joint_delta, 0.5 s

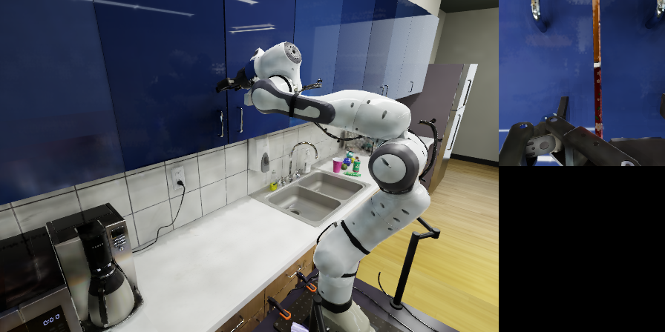R joints 7 -34 -5 -113 -11 148 6, 541 -5 799, 93 -4 -36, 3 100 -1, 88. Camera -258 683 888, 65 -67 -37, -72 -70 0

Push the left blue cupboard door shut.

R501432488497503447489500
